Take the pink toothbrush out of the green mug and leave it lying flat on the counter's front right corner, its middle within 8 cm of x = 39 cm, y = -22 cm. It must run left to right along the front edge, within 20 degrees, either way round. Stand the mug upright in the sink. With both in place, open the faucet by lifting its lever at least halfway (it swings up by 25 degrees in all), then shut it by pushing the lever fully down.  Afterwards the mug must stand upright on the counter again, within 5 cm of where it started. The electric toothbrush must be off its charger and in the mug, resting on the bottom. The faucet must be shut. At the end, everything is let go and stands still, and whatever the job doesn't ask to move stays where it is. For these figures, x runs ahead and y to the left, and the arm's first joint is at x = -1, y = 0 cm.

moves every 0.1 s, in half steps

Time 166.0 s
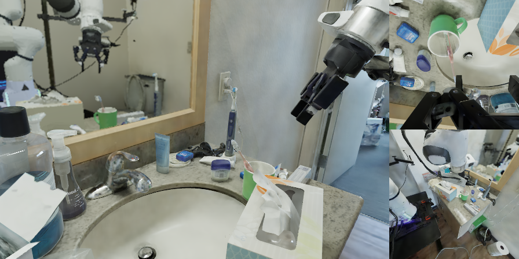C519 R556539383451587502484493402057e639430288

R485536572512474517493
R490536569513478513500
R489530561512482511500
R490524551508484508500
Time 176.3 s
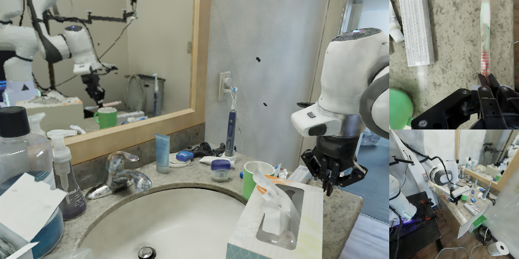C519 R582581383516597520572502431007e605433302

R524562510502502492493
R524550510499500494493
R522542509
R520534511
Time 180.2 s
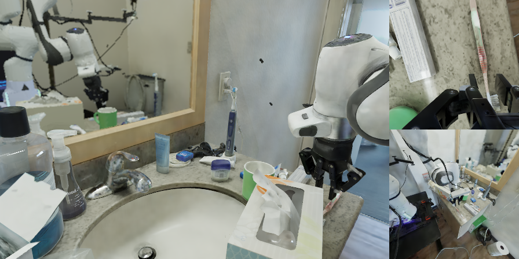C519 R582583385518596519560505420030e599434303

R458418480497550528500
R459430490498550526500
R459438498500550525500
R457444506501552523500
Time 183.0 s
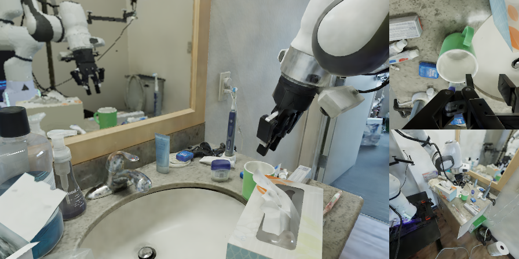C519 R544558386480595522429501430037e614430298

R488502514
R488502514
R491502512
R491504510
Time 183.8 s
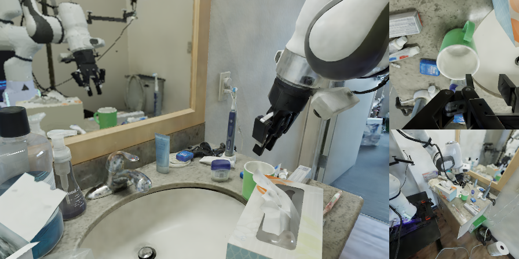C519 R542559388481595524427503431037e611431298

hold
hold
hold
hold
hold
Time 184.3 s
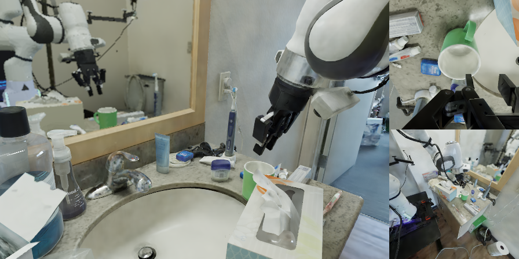C519 R543559388481595524427503432037e611431298

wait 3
R493526502
R487556509
R487564511
R489584522504496493500
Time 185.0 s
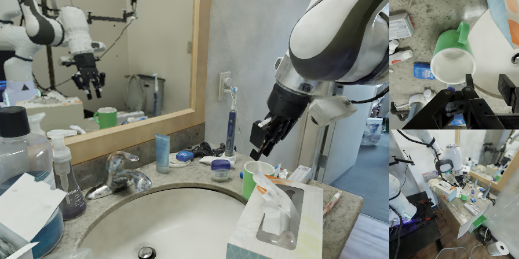C519 R541562387477595522426498432037e607431298

R487594530504496491500
R491576531504496491500
R492568533504496493500
R492560533505496495500
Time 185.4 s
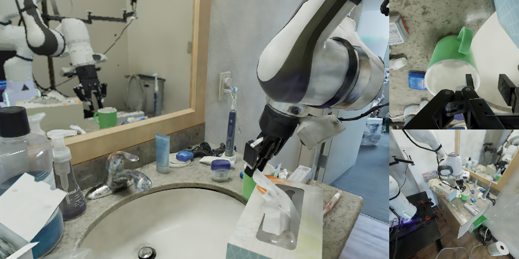C519 R539574389479595523427500432037e593436302

R491548529505496497500
R494540525503496497500
R495530521
R495520519
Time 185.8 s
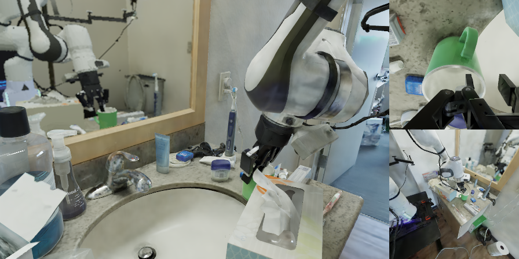C519 R538579390480595523427501432037e588439305

R496512516
R499508514
R499508512
R500506510
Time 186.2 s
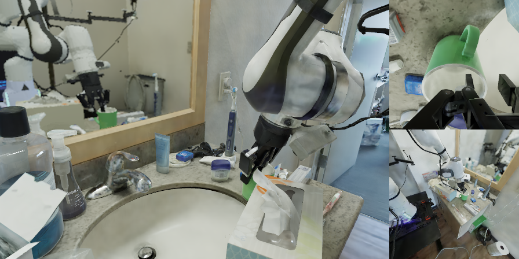C519 R538579391480595523427501432037e587440305

R500508510504498499462
R500506508502498499462
R501506506502500499465
R501504504500500498475
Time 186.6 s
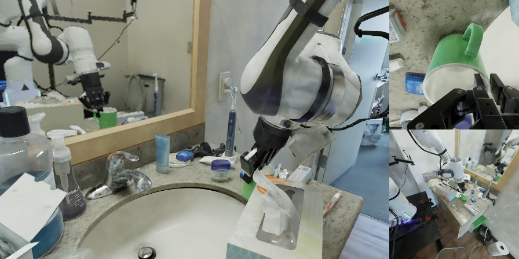C519 R538580392480595524428502431011e586440306

R500500502500500498484
R500498500500500500493
R500498498500500500493
R500498498500500500493
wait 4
R500460498
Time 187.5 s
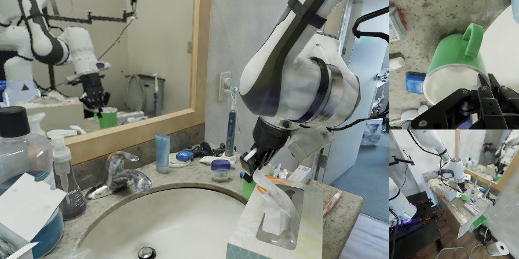C519 R538580393481595524428503431007e586440305

R499422498
R485390486
R471372468495502505493
R479404460492502506493
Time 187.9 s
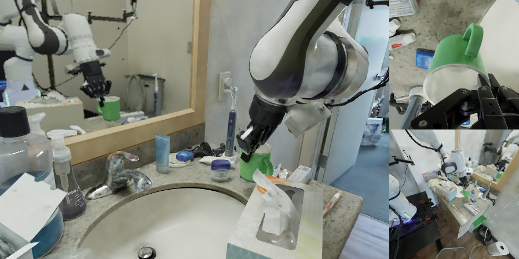C519 R536568396483595528429507430007e590437301

R491446459490504506493
R506482465491504504493
R512500474492504500493
R509504478494502499493
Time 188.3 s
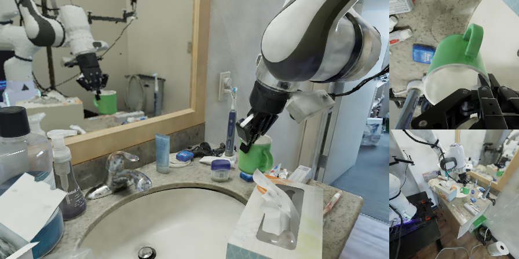C519 R534562393481595526428504431007e597434298

R507502481494502499493
R504498484
R502496490
R501494494
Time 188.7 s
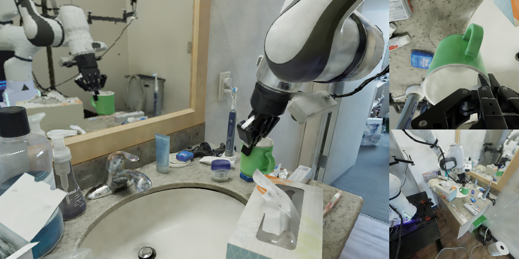C519 R534562391481595524428503431007e598433298

R500496498
hold
hold
hold
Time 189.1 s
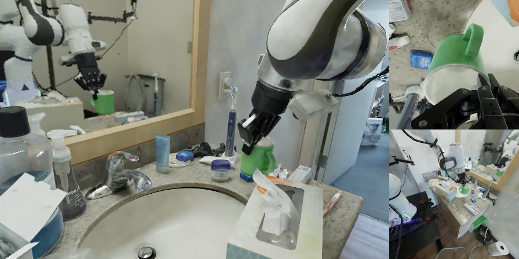C519 R535561391481595524427502431007e599433298

hold
R470504495499500498493
R441504488497500495493
R415504484495500495493
R401504485496500493493
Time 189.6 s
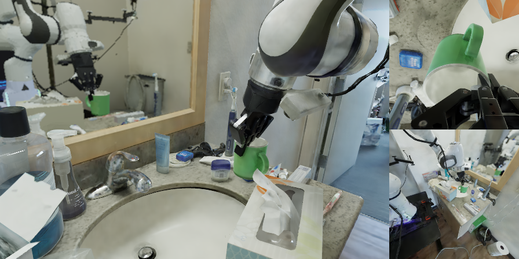C519 R528561387481596521428501431007e597434297

R396510487496500491493
R398514488496502489493
R401516485498502489493
R400516480498502489493
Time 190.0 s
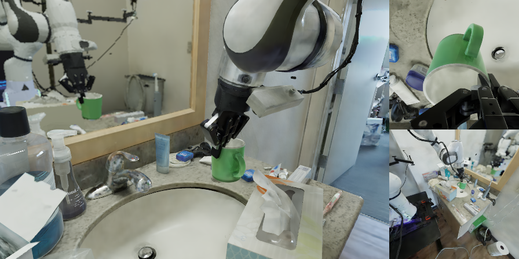C519 R514561382484597518428501430007e590436296

R403516477498502491493
R404518473498502491493
R406522471498502491493
R408524470496502491493
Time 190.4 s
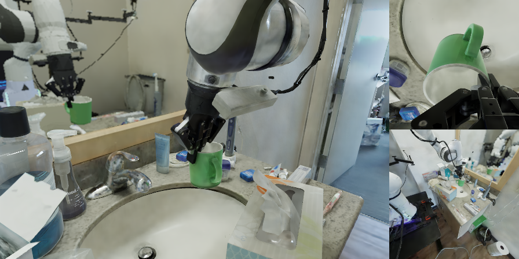C519 R502561375487598516428502430007e582439294

R412542473496502493493
R418560474498502493493
R423574478498502493493
R434592484497502495493
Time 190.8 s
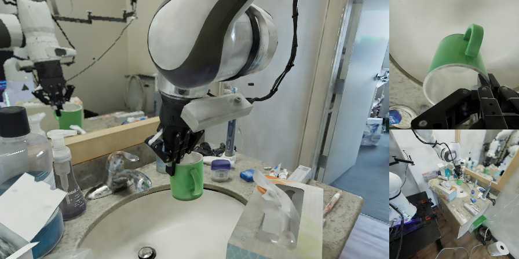C519 R493566370490598515429503430007e576443293

R443602490495502495493
R451608497
R458612504
R461614507
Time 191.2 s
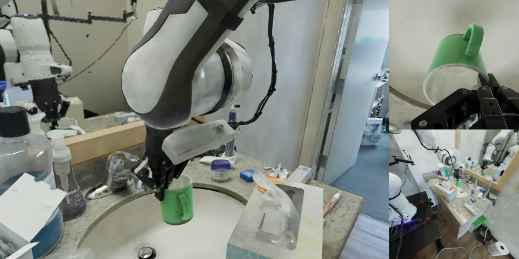C519 R487580367494599513429504430007e566452294

R463616510498502501493
R465618508
R465618510
R465612510
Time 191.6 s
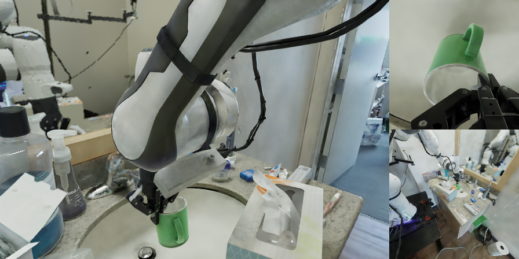C519 R485594366495599512428505431007e559460296

R468604513
R470592513
R474580514
R476568515
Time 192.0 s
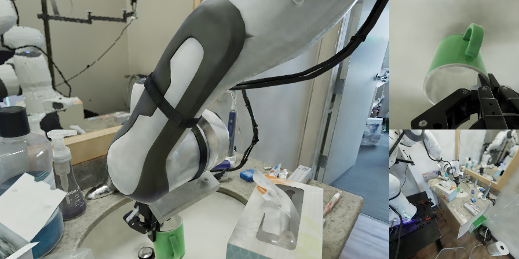C519 R483605366496599513428505431007e554467298

R476558513
R479544511
R481540510
R484540508
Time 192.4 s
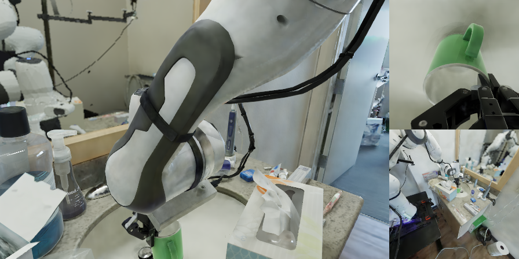C519 R482608367496599513428506431007e553470299

R484542506
R486544507
R486546507
R486542507
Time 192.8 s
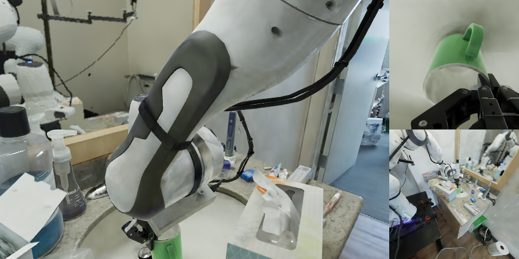C519 R482611367496599513428506431007e552472300

R486536507
R486530505
R486526505
R488524505
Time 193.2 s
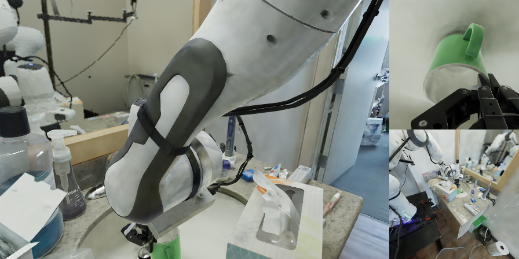C519 R481613367495599512428505431007e551474301

R490522506
R495516505
R495508503
R499504498
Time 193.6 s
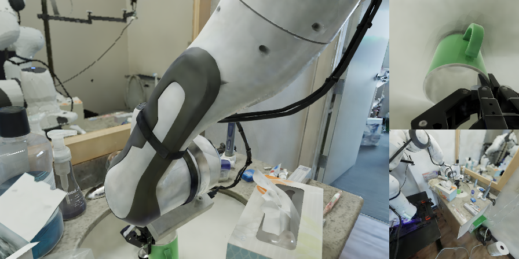C519 R480615369493599512428503431007e551475302

R501502496
R503502495
R503502495
R503502495
R503502495
R503502495
R503502497
R503502497
R503502497
R503502497499500498527
R503502497499500498527
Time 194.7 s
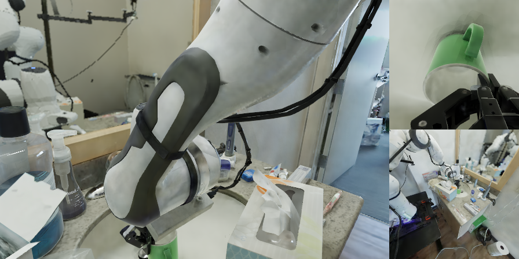C519 R480616368493599512428503431012e550476302

R503502497499500498526
R501496502500500498517
R501490506500502500508
R498488508
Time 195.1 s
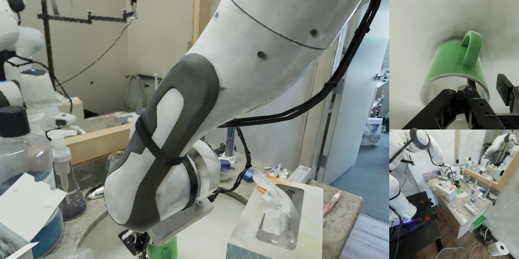C519 R481617367493599511428503430034e550476302

R498488508
R499488506
R500490502
R500494498
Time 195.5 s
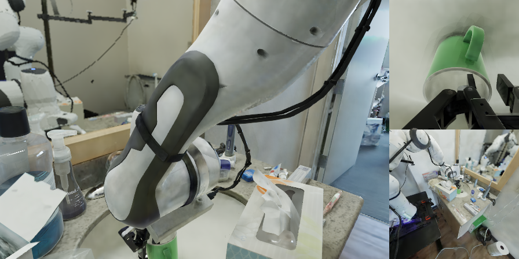C519 R480616368493599512428503431034e550476302

R501496496
hold
R506456493
R509412490
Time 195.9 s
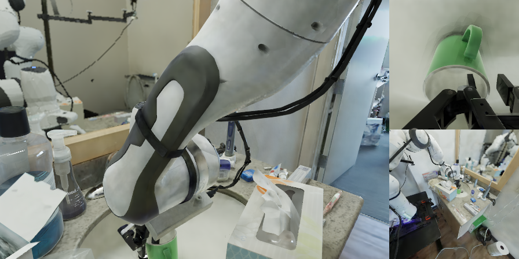C519 R480615368493599511428503431034e551475302

R513370491505498505500
R521346489510498509500
R531340491515496516500
R538342495520494521500
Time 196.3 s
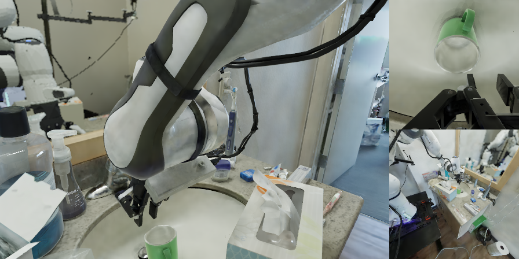C519 R479592370487598516428502431034e558461298

R530350511525494526506
R523358524526492527506
R506370545528490529515
R489380563530490530510
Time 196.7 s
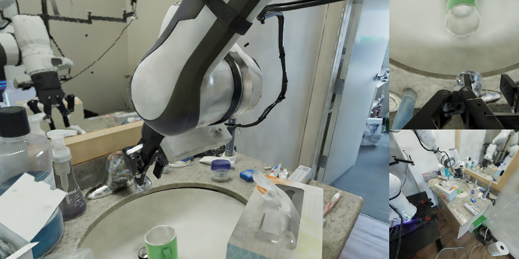C519 R479570375472592527428499430046e569449295

R491422547524490520508
R499460529516492510500
R502488511509492504500
R501500502508492502500
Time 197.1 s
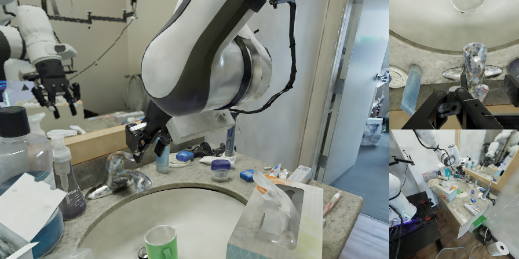C519 R478563380466589532429498430050e572446296

R502502500508492500500
R502500500508492500500
R502500500506494501500
hold
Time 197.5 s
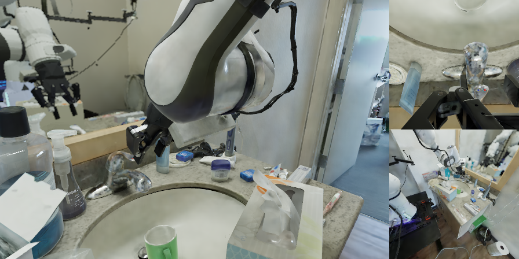C519 R478563380465588533431500428050e572446296

hold
hold
hold
hold
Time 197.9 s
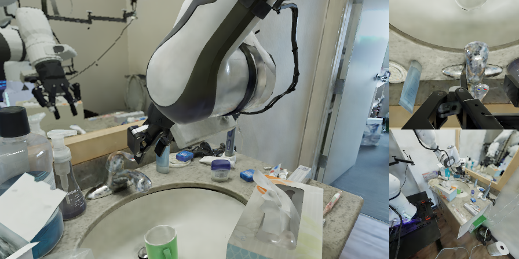C519 R478563380465587534431500427050e573446296

hold
hold
hold
hold
R491520504499500498474
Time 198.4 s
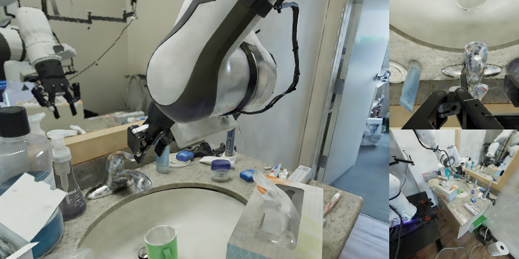C519 R478563380465587533431500427049e573446297

R484538508499500498474
R475556517500500498460
R469570527500500498464
R461566536502502500472
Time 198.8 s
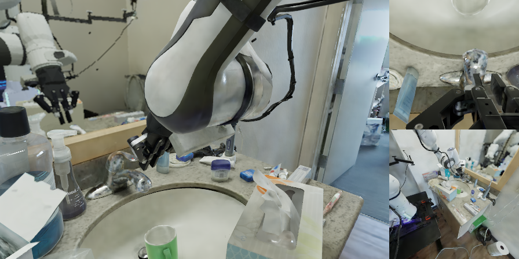C519 R478568380465588532432500427014e571449299

R455560541502502500481
R450528544503502503490
R448498545
R449476541
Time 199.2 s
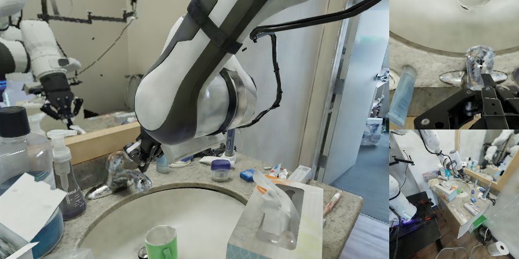C519 R473571384465587533432500427000e567453302

R454466536
R462466532
R463462532
R474466525
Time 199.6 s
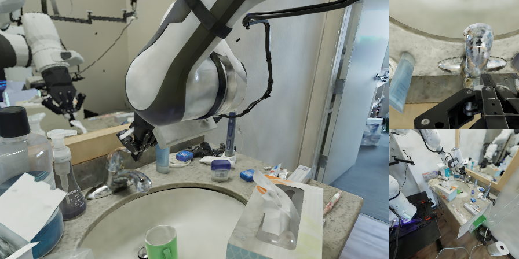C519 R470566388464587533432499427000e567453302

R482470514
R498462500
R509450488
R515438481
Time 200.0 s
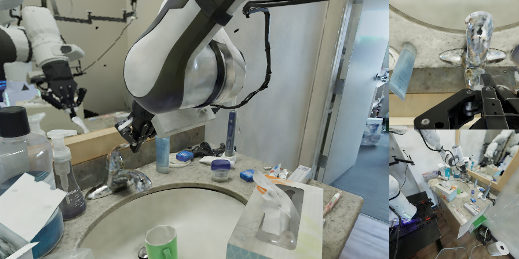C519 R469561389464587534433500426000e568452301

R523434473
R507452489497504497500
R493474504495506497500
R479494518495506497500
